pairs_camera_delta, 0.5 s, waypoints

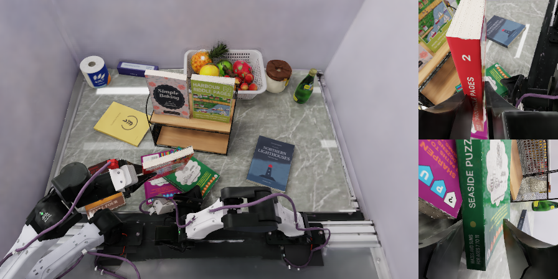R -60 191 971, -9 -69 72, 37 -70 -61, 50. L -154 84 721, 88 -30 36, 39 90 -21, 15. Camera 969, 2 -51 -86

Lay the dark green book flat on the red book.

R: position x=+2 y=-5 z=+2 rotation rx=-1.0 ry=-0.4 rz=-0.2 grip=-1 | L: position x=+0 y=+0 z=+0 grip=-15
